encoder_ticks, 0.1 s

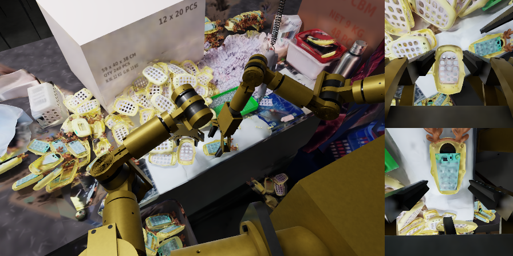R joints -44 101 69 -62 16 96 145, 414 29 29, 5 27 -96, -98 22 1, 85. L joints 22 84 -22 -85 -55 100 -54, 451 132 76, 18 -10 -98, -49 -87 0, 58. Camera -33 356 927, 52 -26 -81, -46 -89 0
1542,3201,2833,1346,2234,3141,3695,85,2298,3004,1802,1086,1421,3187,1428,58

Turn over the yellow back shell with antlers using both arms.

1536,3204,2832,1367,2229,3117,3690,85,2298,3004,1802,1086,1421,3187,1428,52
